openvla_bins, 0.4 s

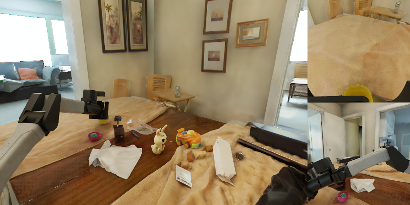R -303 93 1054, 13 10 99, 99 3 -13, 55. Camera 437, 0 -96 -29

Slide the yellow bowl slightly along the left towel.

132 137 123 128 129 129 52
